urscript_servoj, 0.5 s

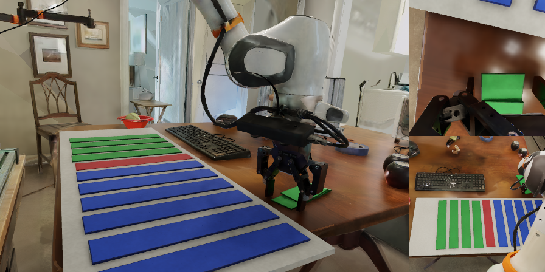R joints -17 42 -8 -102 9 144 -44, 593 -272 7, 0 0 -100, -24 97 0, 71. Camera 199 -654 249, 46 86 -22, 89 -46 5
servoj([-0.3052, 0.7353, -0.1389, -1.7817, 0.1501, 2.5205, -0.7710])
rq_move(49)

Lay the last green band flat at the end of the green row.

servoj([-0.3045, 0.7325, -0.1392, -1.7788, 0.1498, 2.5073, -0.7705])
rq_move(150)
